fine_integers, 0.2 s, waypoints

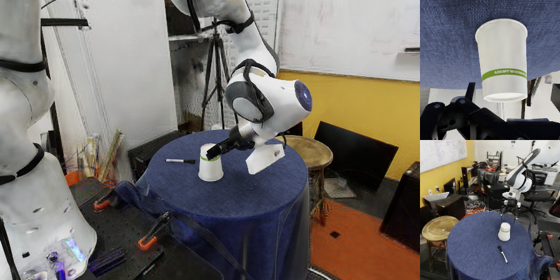R 456 -94 110, 11 73 -68, -98 18 3, 88. Camera -51 -476 475, 69 57 -45, 62 -78 -3
45602,-9380,11022,-15509,18796,7122,8809

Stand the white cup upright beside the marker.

46184,-8575,12553,-15360,18164,7143,8840
